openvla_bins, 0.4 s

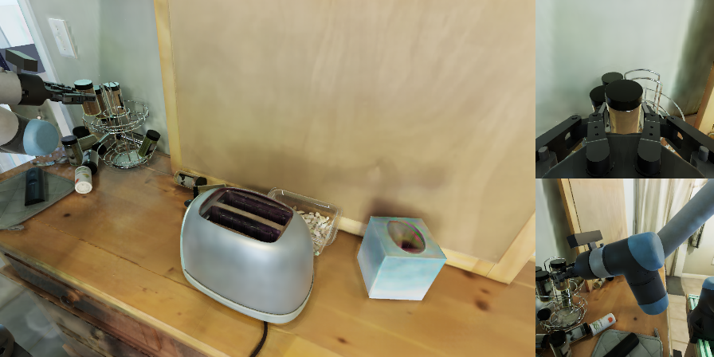R -514 -234 787, 49 -15 86, 82 41 -39, 40. Camera 526, 5 -82 -57

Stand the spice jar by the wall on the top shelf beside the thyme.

127 138 136 128 128 128 16
